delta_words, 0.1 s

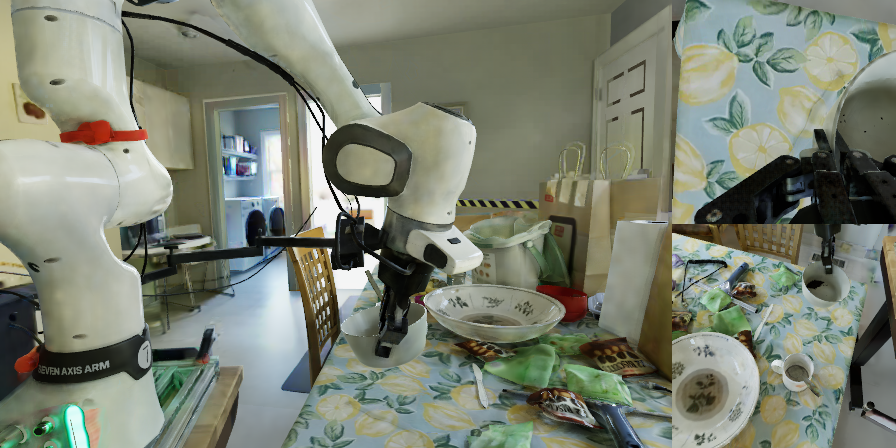R 60 239 529, -23 94 25, 11 -23 97, 7. Camera 380, 0 10 100, 100 4 0

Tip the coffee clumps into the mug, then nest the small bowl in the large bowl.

R right 24 up 20 away 24 tipnear 3 tipright 5 close 7
